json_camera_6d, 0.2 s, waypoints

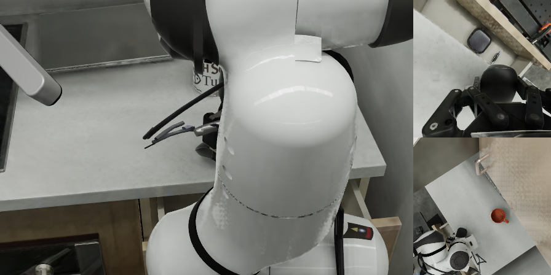R 43 23 1090, -10 80 59, -70 36 -61, 62. Camera 990, 0 -74 -67
{"arm": {"position": [0.043, 0.023, 1.090], "rotation": [0.708, 0.472, -0.526, -0.700, 0.365, -0.614], "gripper": 0.062}}

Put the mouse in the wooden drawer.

{"arm": {"position": [0.065, 0.030, 1.078], "rotation": [0.638, 0.497, -0.588, -0.765, 0.324, -0.557], "gripper": 0.022}}
